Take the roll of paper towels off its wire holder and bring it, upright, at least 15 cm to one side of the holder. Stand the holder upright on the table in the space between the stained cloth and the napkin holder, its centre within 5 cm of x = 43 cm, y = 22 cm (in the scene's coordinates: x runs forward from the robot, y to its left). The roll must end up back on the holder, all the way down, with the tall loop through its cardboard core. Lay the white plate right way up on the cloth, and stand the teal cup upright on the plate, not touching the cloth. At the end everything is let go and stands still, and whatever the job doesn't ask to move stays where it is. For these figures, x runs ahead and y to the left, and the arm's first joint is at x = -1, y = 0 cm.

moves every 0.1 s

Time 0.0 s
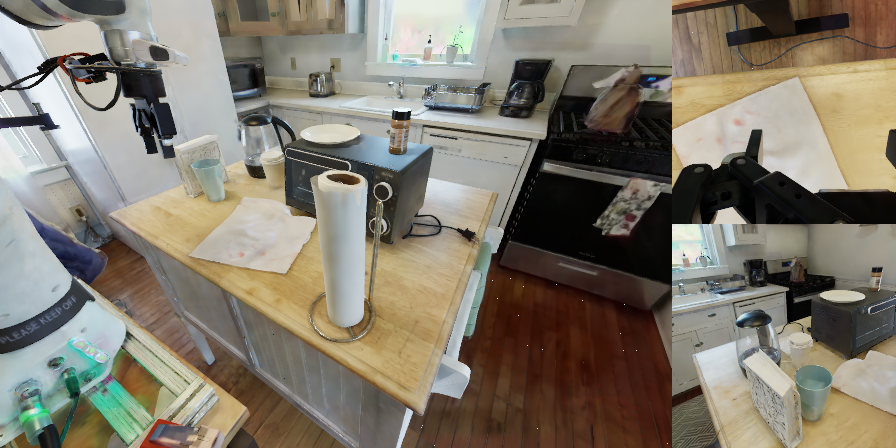C535 R403554387499598481422511561088e365452292

R509500508499497496500
R518499516499494492500
R534498531497488485488
R546497544496484481488
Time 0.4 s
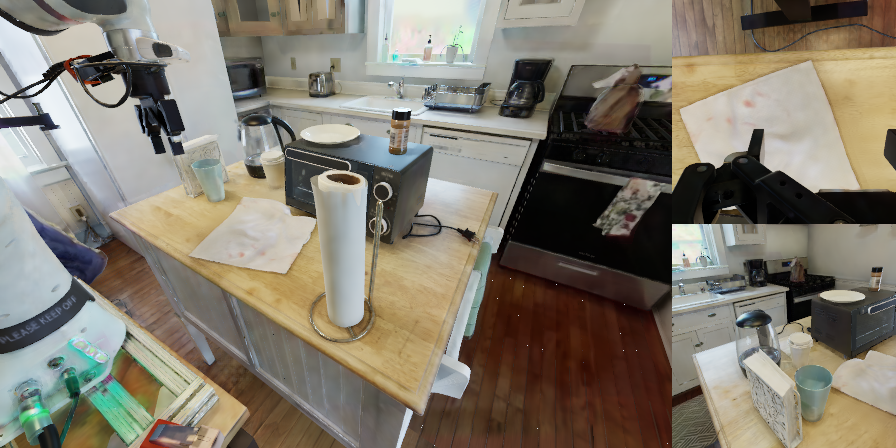C535 R408553391510598481419519555081e366451295

R555497555494482477481
R561498562494481476491
R563499566493481475482
R563500568494481475491
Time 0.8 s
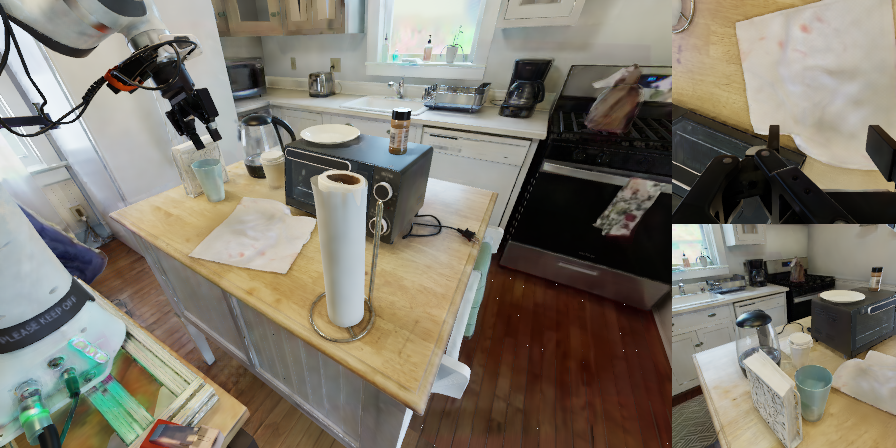C535 R426552406541590481418545535061e371448310

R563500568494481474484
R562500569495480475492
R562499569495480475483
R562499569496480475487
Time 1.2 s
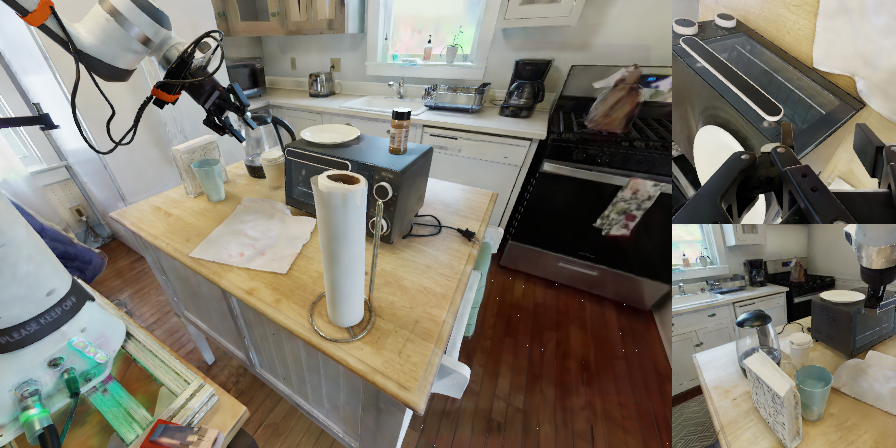C535 R444550424568572489429569513046e380448326

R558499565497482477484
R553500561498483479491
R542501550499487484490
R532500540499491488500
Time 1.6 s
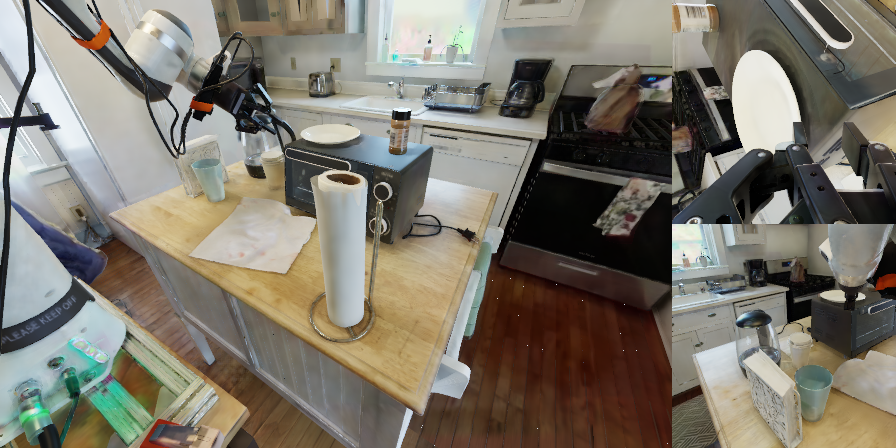C535 R459551439583556501444583499031e389451338

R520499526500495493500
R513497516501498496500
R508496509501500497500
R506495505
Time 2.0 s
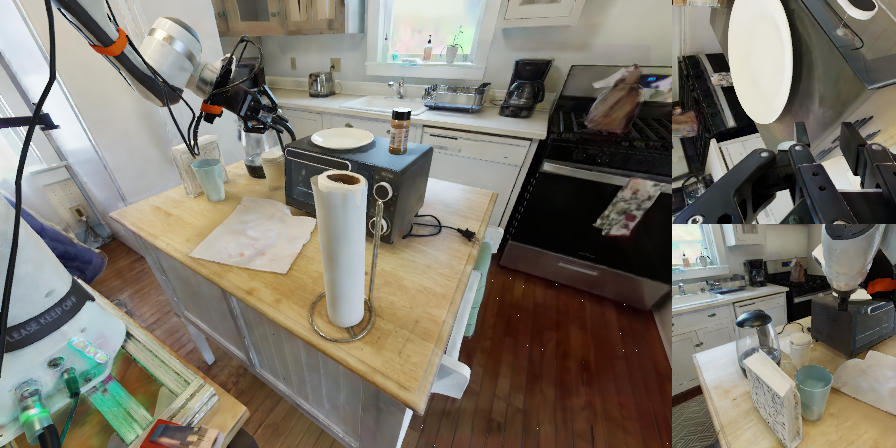C535 R461551444585553504447585496030e392453341

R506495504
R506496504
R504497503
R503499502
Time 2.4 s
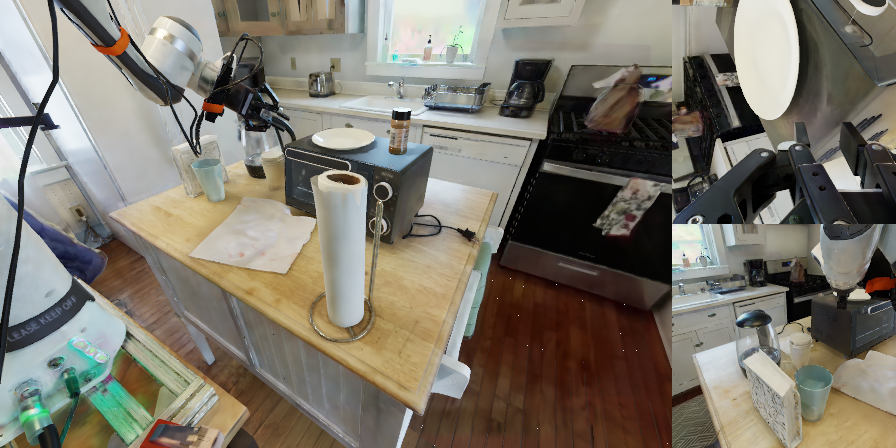C535 R462550444585552503448586497030e393453342

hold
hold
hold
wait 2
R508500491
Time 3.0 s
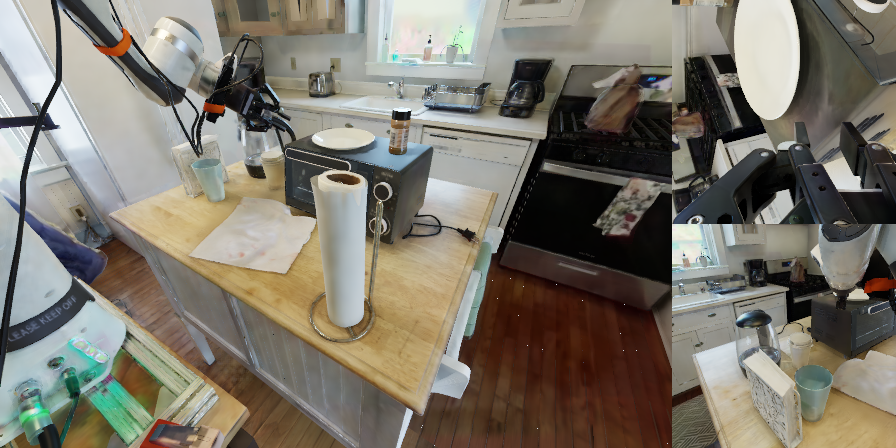C535 R463550445586552503449586498030e393453342

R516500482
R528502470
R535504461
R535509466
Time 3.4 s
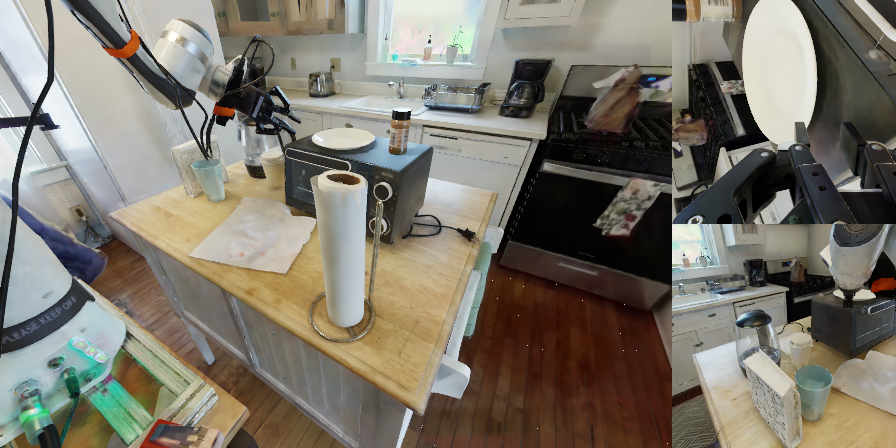C535 R472551439586551501449586498030e395453341

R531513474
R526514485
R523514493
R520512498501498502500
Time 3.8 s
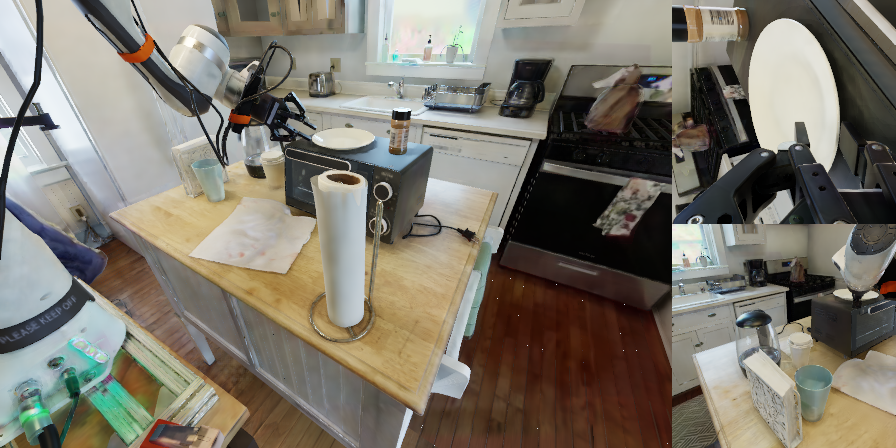C535 R482554433587550501450587498030e397453340

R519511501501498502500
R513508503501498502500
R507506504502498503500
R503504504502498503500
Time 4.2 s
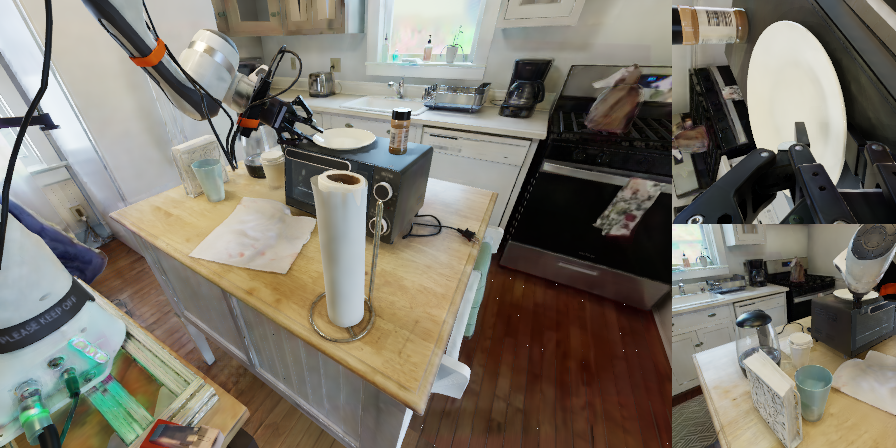C535 R486556433587550502450587497030e399454341

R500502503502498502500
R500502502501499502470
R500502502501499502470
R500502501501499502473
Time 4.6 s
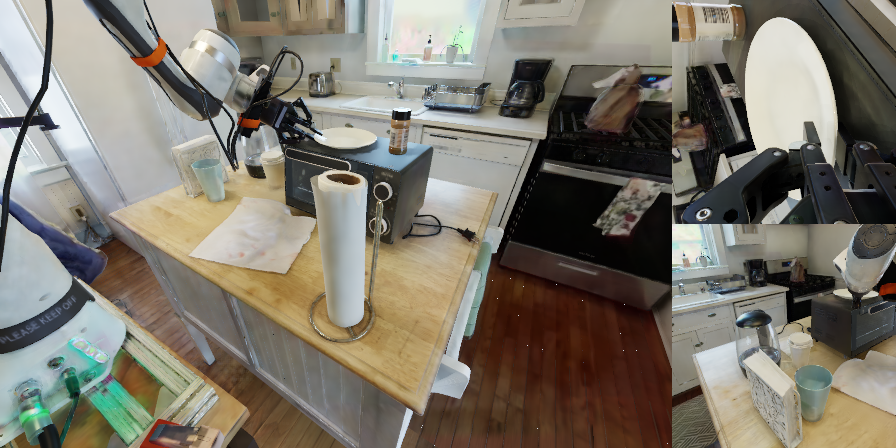C535 R486556434586551503449586498011e399454341

R500501501501499501484
R500500500500500500494
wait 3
R496488499
R493477499
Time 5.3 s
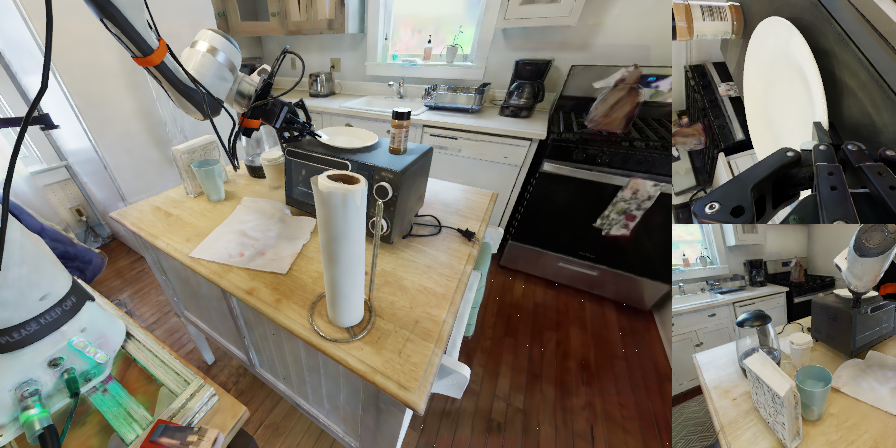C535 R486556434586552503449586498003e399454340

R491469499
R490462499
R490469498
R492478498
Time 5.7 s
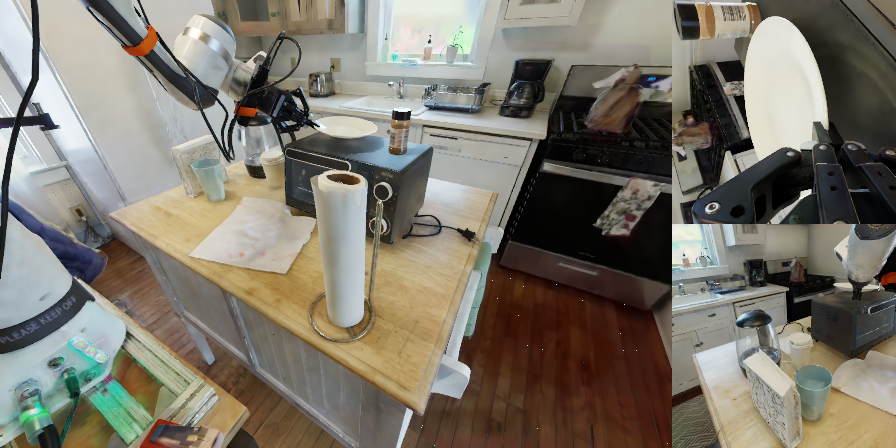C535 R485549435586551504449586500003e396452338

R493487497
R494493496
R494495496497499501497
R494495496497499501497
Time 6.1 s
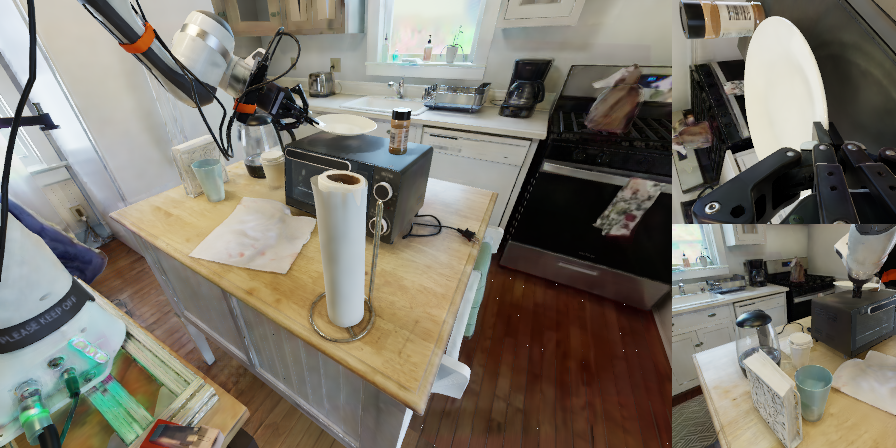C535 R485548435586552504448586499003e396452337

R494494497
R495495497
R497497497
R499499497
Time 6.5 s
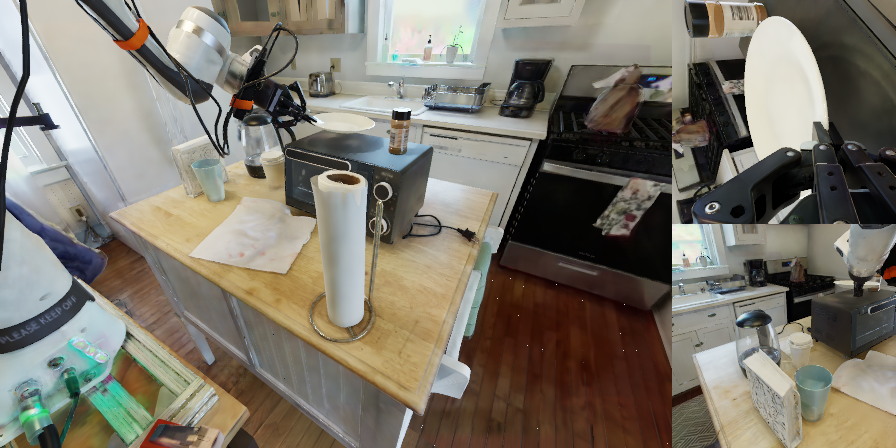C535 R484546434585552504448586498003e394451336

hold
hold
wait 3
R490500494
R479500487
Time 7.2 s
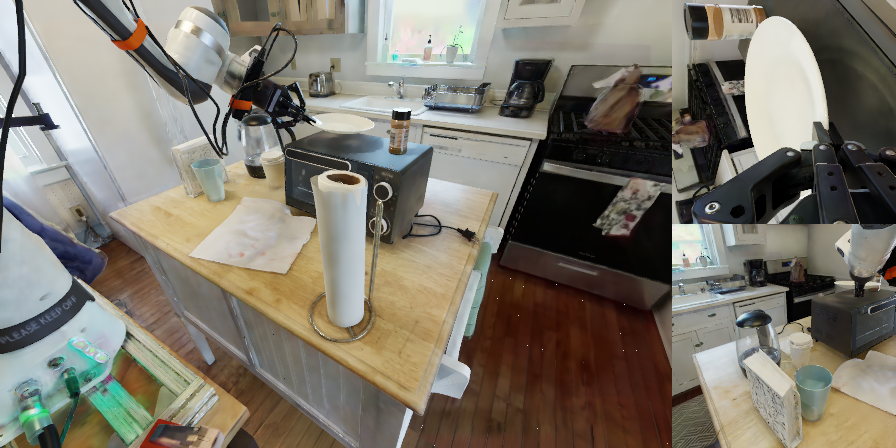C535 R483547433585552503448585497003e393451335

R458499475
R441497465
R427495456
R422493449502501497497
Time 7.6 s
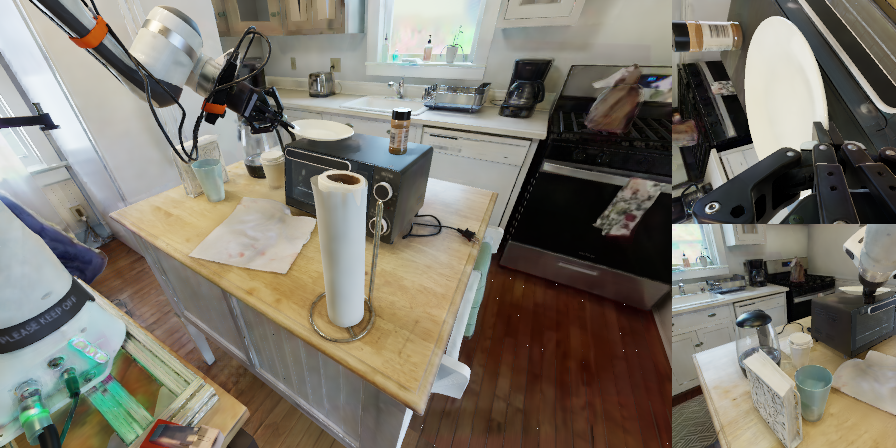C535 R466548426584554504446584495003e384449327

R421492444502502496497
R422491442503502496497
R424491442503502496497
R425490443503502496497
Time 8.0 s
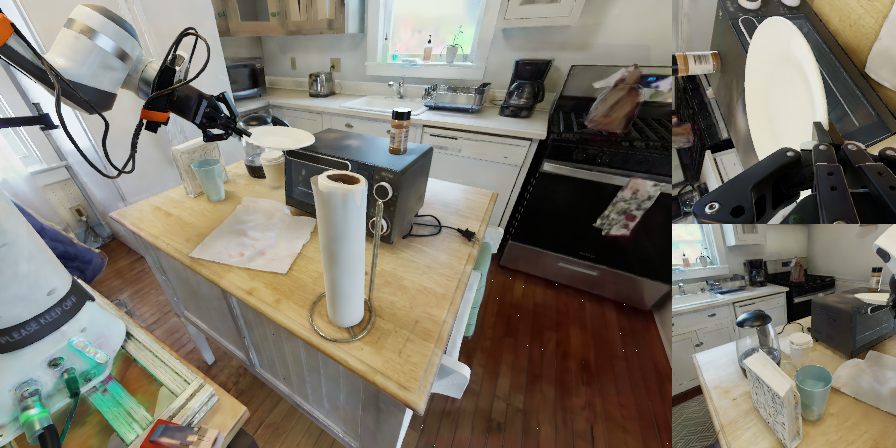C535 R442549411584555503445584495003e369449311

R432502448503502496497
R439514453502501496497
R464540468502501496497
R485562482502501496497
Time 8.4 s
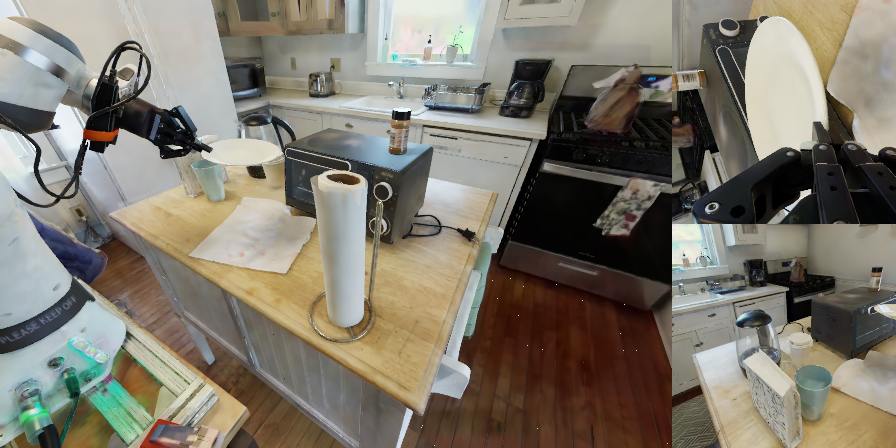C535 R424555398585552504448585496003e362451299

R500578494502502498497
R505589505
R504593512501502503497
R502593515502502504497
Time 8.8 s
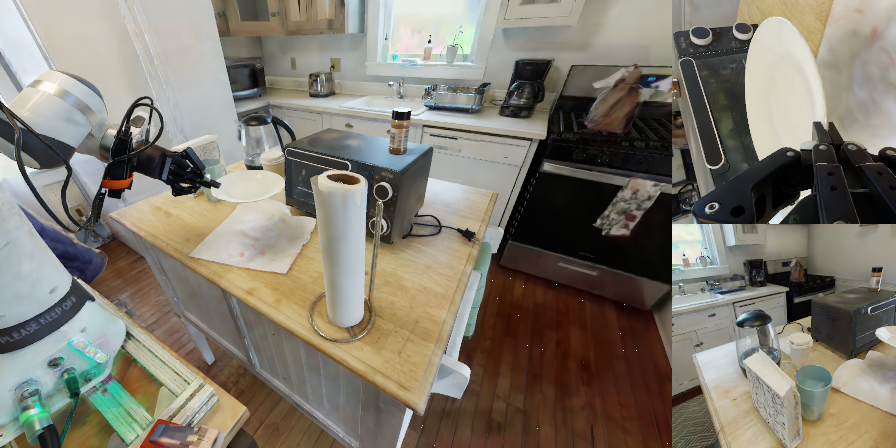C535 R426576394587549505451587495003e370449319

R500582517502503503497
R499572518502503503497
R498564517502503502497
R500558515503502501497
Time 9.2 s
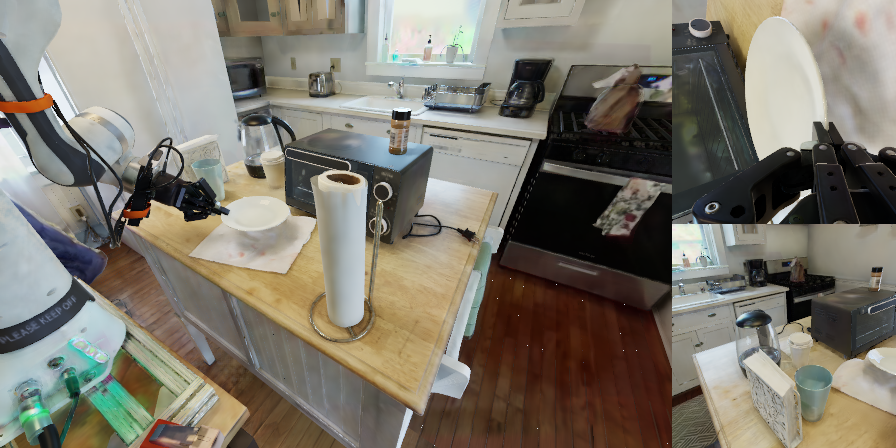C535 R426595396586551503449586495003e387453344

R501550512503502501497
R501543510503502500497
R500529509503501500497
R500518509503501499497
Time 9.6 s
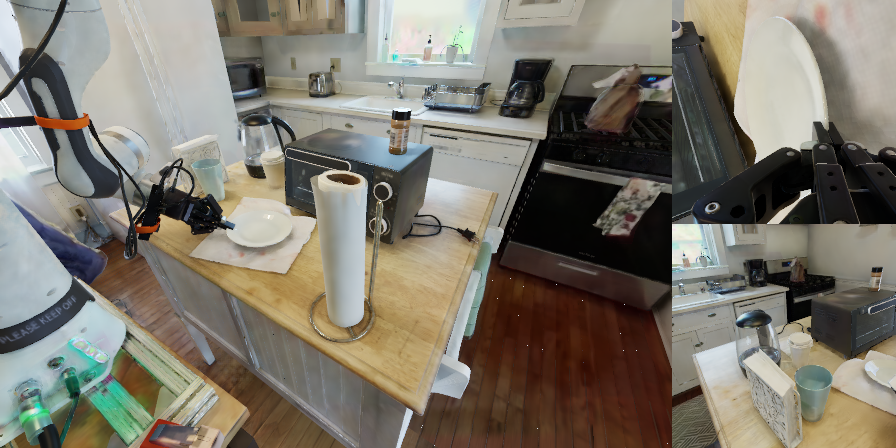C535 R426606397585553502447585495003e396460355

R500509509504500498497
R500505509504500498497
R500505508504500499497
R500505508503500499497
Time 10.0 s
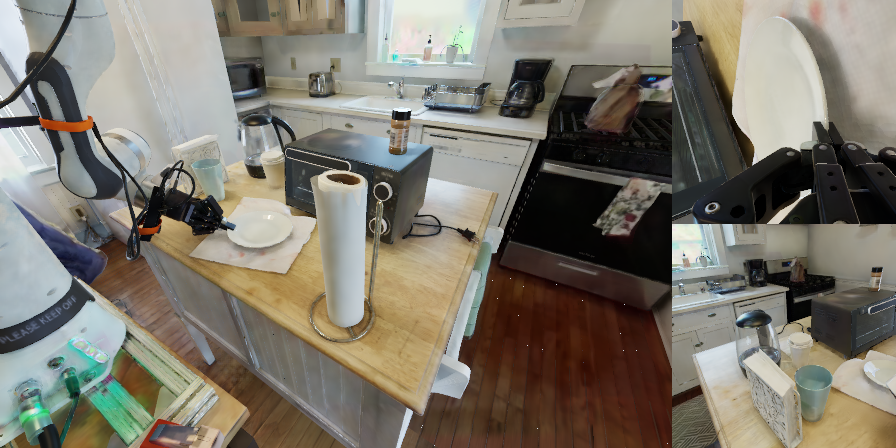C535 R426606398585552502448585496003e397462357

R500505506503500499516
R500504504502500499516
R500503502501500500515
R500502500500500500505
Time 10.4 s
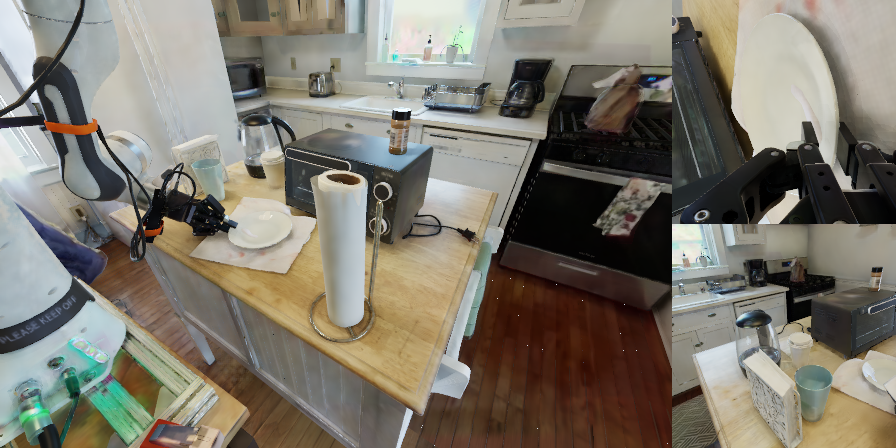C535 R426607399586552503449586498019e398463359

hold
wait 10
R489492499
R479486500500501502500
R473473509504506511500
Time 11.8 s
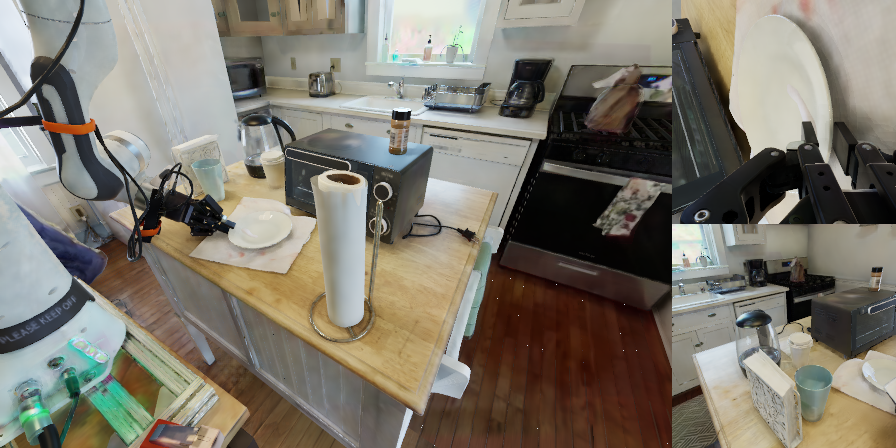C535 R424607399585553502447585499019e396462357

R471462519507511519500
R478453530510514527505
R487447536512516530505
R493447539513516531506
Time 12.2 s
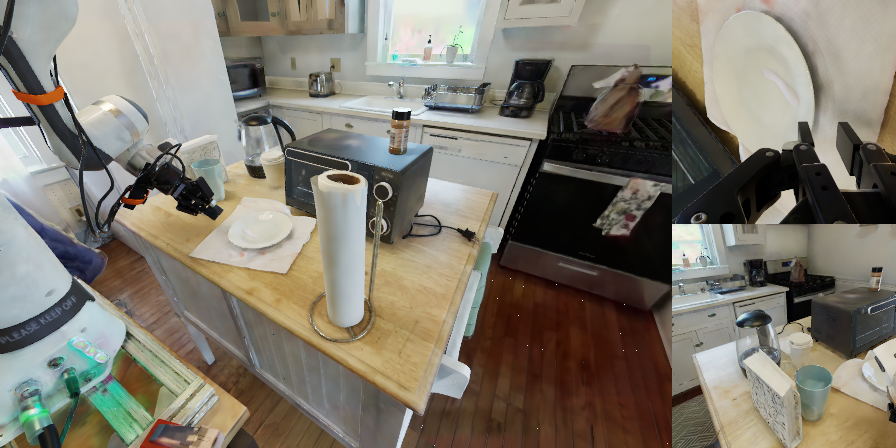C535 R415598406567574494428567517025e388453343

R493449540513516531500
R490453543514516532505
R489456546514516532500
R488458552514516532507
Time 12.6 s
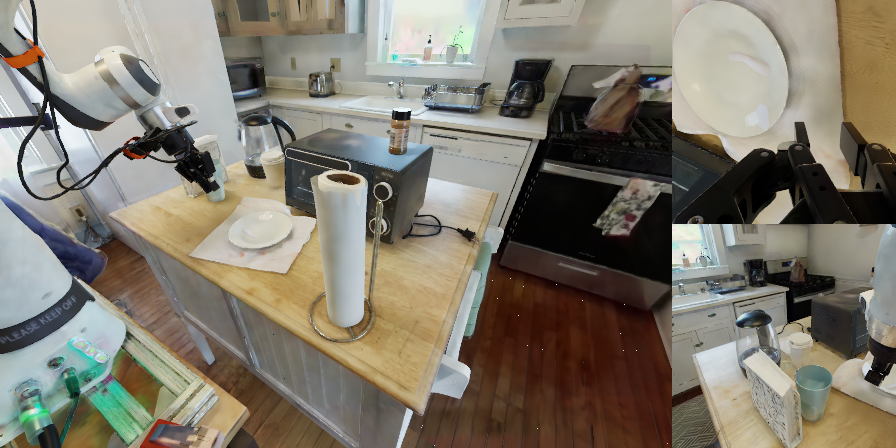C535 R410585417537593493416536540030e381449331

R488460556514516532500
R485464563514515532508
R482466568514515531500
R482475562511512526506
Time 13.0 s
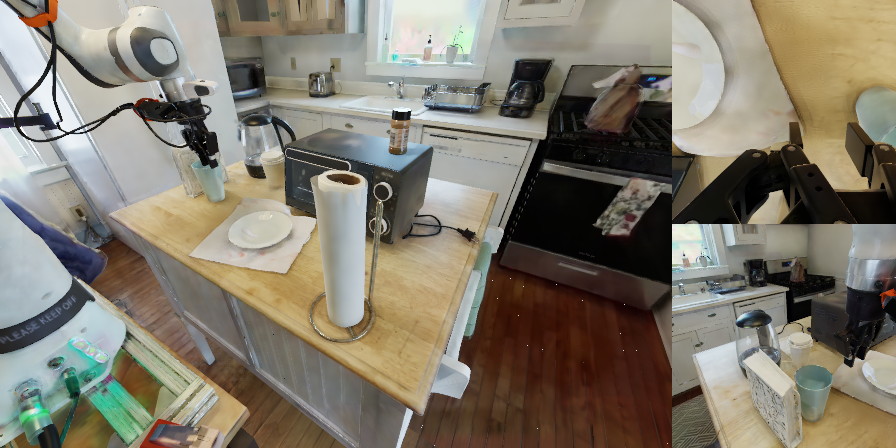C535 R405573433506600503420503559038e382449330

R483482556507508522500
R488491538504504514500
R493496525502501509500
R496498514501499505500
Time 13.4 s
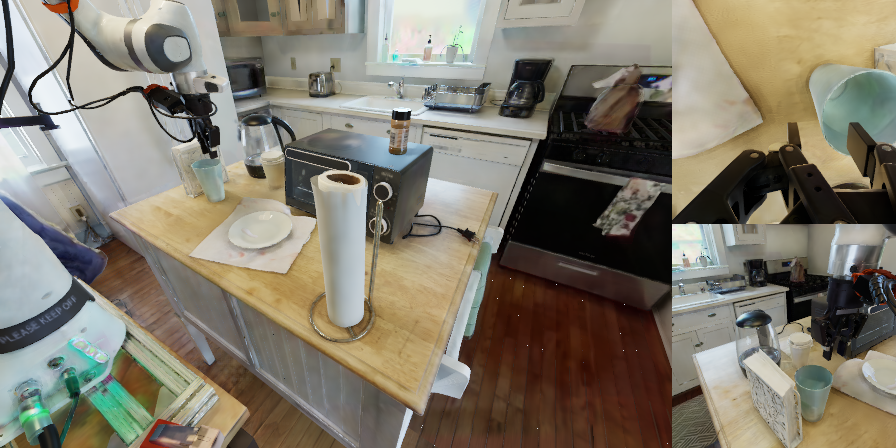C535 R402571443494600507424490565040e386450335

R497497509500498504500
R498495507501498503500
R499494506501498503500
R500495505
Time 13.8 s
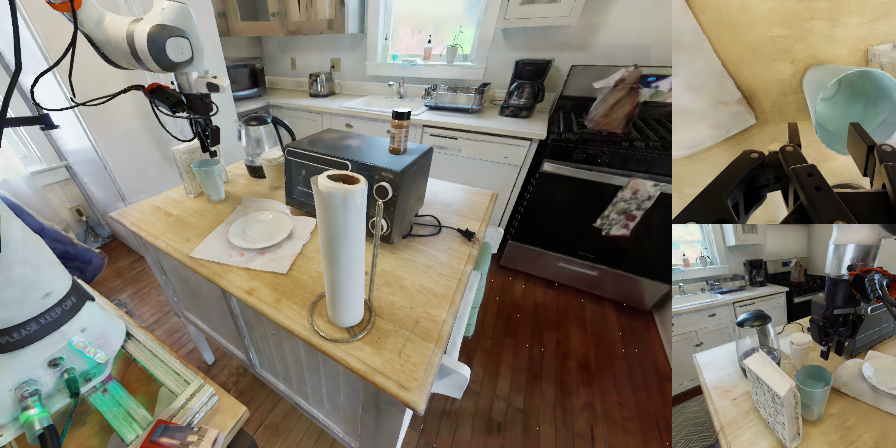C535 R402571444491599508424488564040e387450336

R501497503
hold
hold
hold
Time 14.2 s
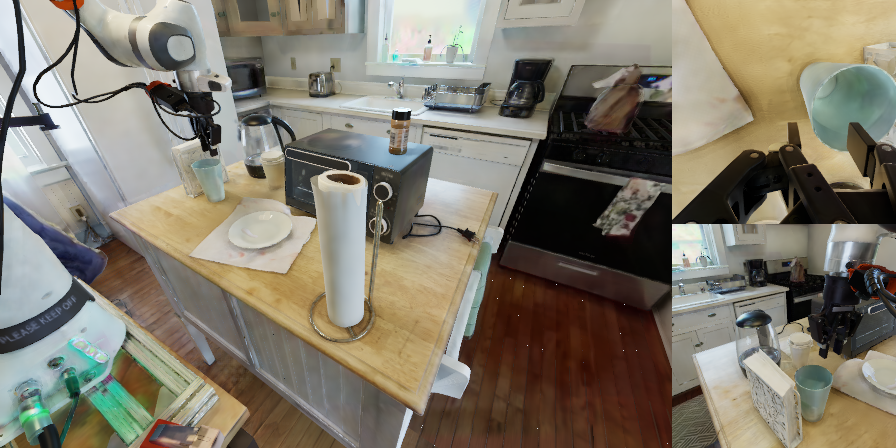C535 R402570445490599508423487563040e388451336

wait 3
R499509500
R498518500
R497528500
R498536501
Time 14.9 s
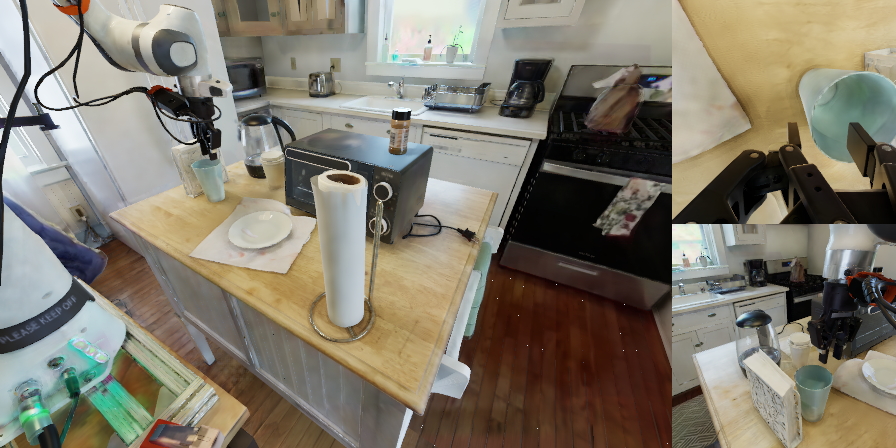C535 R400574445488599507423487563040e389451338

R500538501
R501537502501501497500
R501531503501502497500
R500526503501502497500
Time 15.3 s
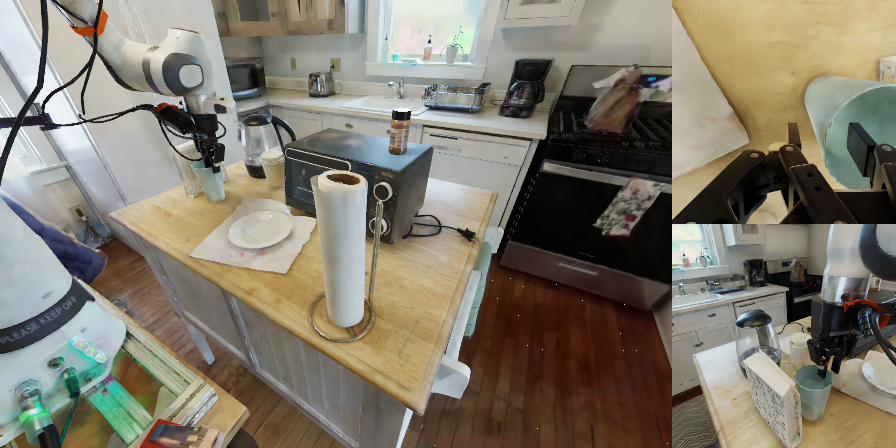C535 R400584445488599506422487562040e394454343

R500517503502503497500
R501509502502503497500
R502504502502503497460
R502501501502502497460
